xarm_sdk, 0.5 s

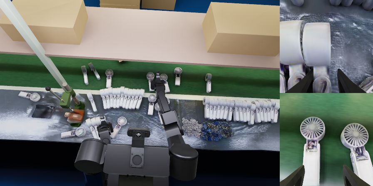R 637 -121 92, 71 7 -70, 11 -99 0, 57. L 270 242 43, 52 16 -84, 30 -95 1, 35. Camera -92 -1 1268, 47 1 -88, 5 -100 2
right.set_servo_cartesian([637.0, -120.7, 92.1, 179.6, -45.6, 6.6])
right.set_gripper_position(485)
left.set_servo_cartesian([270.0, 241.8, 42.7, 179.6, -33.3, 17.9])
left.set_gripper_position(296)

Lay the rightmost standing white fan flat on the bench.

right.set_servo_cartesian([637.0, -120.4, 92.1, 179.6, -45.6, 6.7])
right.set_gripper_position(493)
left.set_servo_cartesian([264.5, 239.9, 35.8, 179.8, -32.0, 17.9])
left.set_gripper_position(306)
